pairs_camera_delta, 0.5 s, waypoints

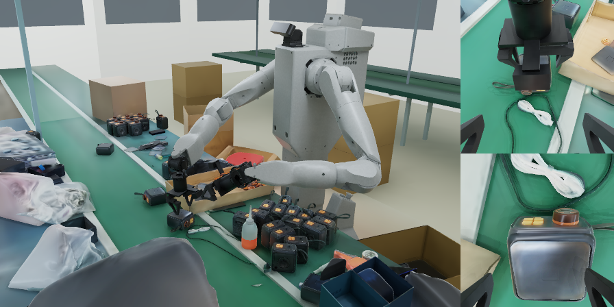R -200 231 1791, 7 92 38, -56 35 -75, 82. L -78 153 1670, -67 40 62, 57 -27 78, 90. Camera 902, 0 -94 -34

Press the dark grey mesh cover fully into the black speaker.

R: position x=-8 y=-55 z=-19 rotation rx=-0.2 ry=+0.3 rz=+0.6 grip=+8 | L: position x=+0 y=+0 z=+0 rotation rx=-0.1 ry=+0.0 rz=+0.0 grip=+1
